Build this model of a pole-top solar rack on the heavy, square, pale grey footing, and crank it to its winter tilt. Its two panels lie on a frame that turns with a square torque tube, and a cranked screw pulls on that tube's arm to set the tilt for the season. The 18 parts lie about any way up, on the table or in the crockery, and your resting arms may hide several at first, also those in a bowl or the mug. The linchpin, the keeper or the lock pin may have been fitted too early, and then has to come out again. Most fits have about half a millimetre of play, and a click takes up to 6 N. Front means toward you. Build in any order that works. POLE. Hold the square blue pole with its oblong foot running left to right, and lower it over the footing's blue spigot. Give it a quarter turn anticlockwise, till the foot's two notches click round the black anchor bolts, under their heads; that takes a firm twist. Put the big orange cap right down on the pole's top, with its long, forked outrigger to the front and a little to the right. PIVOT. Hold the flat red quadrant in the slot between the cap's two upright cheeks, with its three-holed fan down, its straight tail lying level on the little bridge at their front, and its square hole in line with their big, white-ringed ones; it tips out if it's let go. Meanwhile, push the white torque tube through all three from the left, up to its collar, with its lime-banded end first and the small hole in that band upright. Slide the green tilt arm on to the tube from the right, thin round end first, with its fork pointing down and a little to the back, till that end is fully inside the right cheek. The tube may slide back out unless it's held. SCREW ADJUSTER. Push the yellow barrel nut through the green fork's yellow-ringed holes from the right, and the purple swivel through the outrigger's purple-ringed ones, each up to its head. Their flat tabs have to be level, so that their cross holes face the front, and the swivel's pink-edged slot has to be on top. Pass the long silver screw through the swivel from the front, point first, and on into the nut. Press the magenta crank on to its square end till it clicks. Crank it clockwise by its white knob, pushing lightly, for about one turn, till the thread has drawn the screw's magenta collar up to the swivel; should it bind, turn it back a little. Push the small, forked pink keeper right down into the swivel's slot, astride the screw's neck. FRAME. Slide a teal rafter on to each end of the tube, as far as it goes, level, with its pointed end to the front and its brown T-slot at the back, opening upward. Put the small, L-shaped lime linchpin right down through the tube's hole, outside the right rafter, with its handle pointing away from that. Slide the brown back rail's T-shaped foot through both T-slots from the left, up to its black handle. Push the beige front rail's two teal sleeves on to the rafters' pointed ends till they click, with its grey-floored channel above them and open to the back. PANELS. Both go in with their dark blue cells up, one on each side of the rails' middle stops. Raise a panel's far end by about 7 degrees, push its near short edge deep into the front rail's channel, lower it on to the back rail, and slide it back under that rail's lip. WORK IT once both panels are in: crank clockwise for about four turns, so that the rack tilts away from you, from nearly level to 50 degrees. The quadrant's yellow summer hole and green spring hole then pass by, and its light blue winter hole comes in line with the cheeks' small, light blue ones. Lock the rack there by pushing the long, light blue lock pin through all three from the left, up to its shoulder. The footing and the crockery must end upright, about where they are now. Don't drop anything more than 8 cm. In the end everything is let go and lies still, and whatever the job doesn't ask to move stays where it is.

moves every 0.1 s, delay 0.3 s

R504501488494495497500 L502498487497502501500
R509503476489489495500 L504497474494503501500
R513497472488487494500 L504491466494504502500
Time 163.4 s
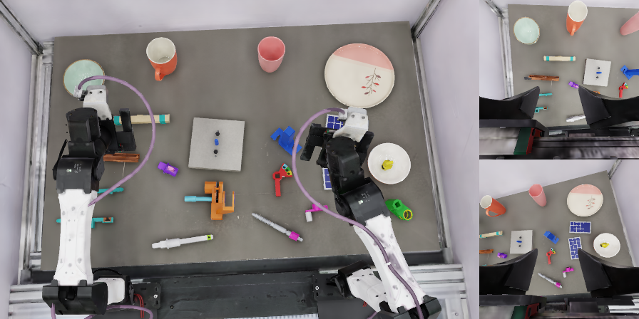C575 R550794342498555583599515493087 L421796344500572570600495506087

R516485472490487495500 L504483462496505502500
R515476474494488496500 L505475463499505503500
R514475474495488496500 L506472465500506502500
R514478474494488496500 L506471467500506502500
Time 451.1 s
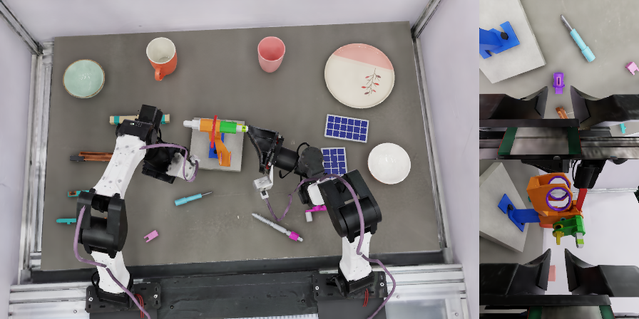C575 R501829357405499531502400503029 L448849335540590485462501407050

hold
hold
hold
L502504501501500501500
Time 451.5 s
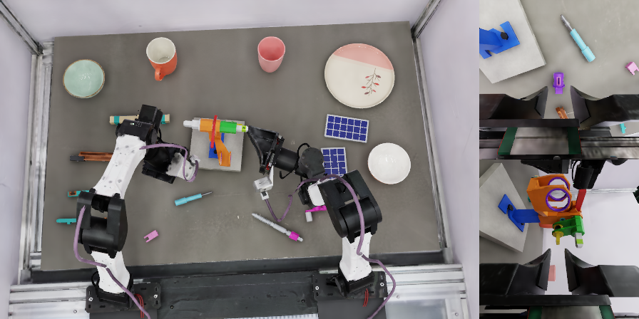C575 R501829356405499531502400503029 L448850335540590485462501407050

L505508502502500501500
L507512502
L508513503
L507513505503498500500
L506513505502498500500
L505511506502498500500
L504511505
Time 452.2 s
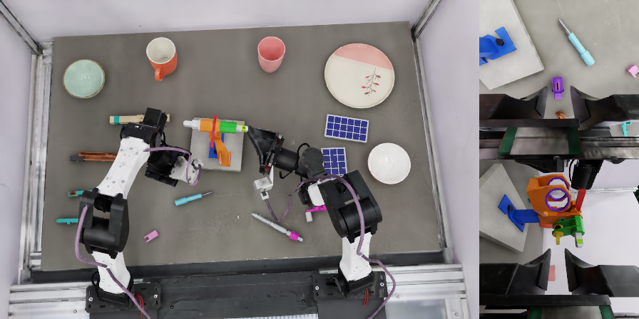C575 R501829356405499531502400503029 L451853333540590484460501408050

L504512503
L503513500500498501500
L503511501
L502509503
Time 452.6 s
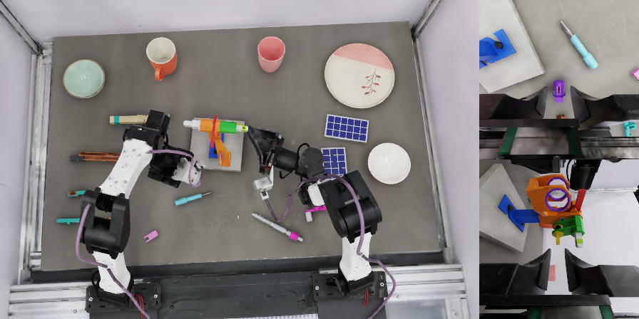C575 R501829356405499531502400503029 L452854333540591485460502408050

L501507504
L500506505
L500506504
L500506504
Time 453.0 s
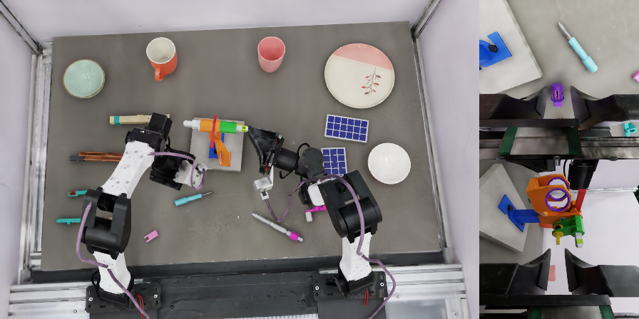C575 R501829356405499531502400503029 L453856332540591485460502408050

L500506503
L500505502
L500505500
L500505499
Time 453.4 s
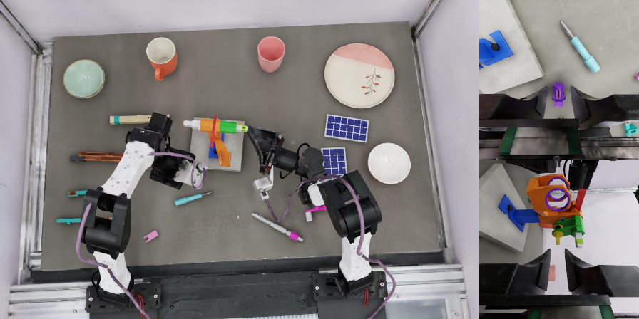C575 R501829356405499531502400503029 L453856333540591487462503408050

L500504499
L500503499
hold
hold
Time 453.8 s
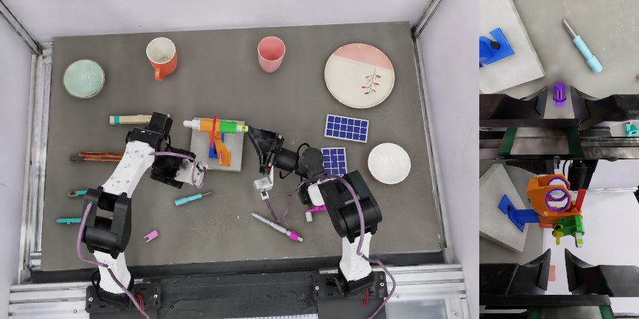C575 R501829356405499531502400503029 L453857334539591486462503407050

hold
L500499500499500500460
L500499500499500500460
L500499500499500500461
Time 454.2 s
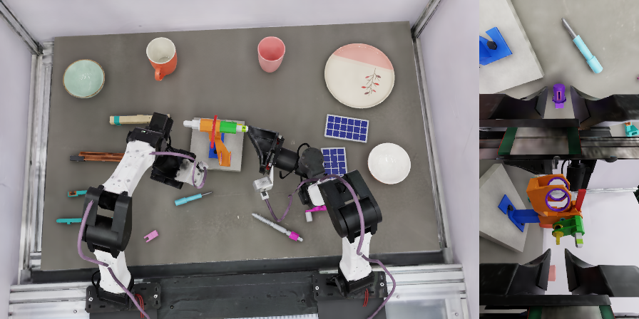C575 R501829356405499531502400503029 L453858334539591486462502407050

L500499500500500500475
L500499500500500500475
L500499500500500500475
hold
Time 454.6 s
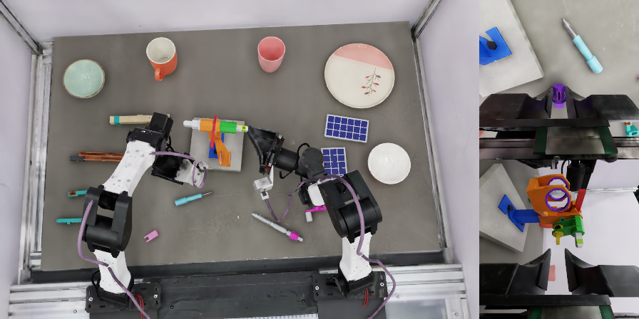C575 R501829356405499531502400503029 L453858333539591486462502407026

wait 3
R506498494498500501500 L499485495497499500490
R512496488497499503500 L499471490494497499490
R514494486496498504500 L498463488493496499490
R516488488494499506500 L503456495496490494490
R515486489490500508500 L508450501498485489490
R510487491492500507500 L510455504501486488490
